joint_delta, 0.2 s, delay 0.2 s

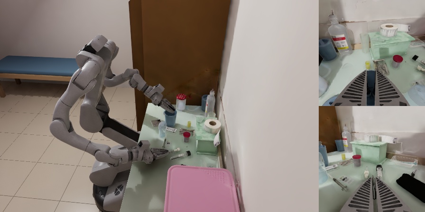R joints -111 -22 18 -107 18 4 40, 426 -253 57, 81 50 -31, 53 -85 0, 6. L joints 93 19 18 -153 -39 67 42, 444 83 137, 79 -15 -59, -20 -98 -2, 20. Camera 490 -1305 1122, -8 82 -56, 99 10 0

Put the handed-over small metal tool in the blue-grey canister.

R461491532384530422485494 L626660484491582183377501
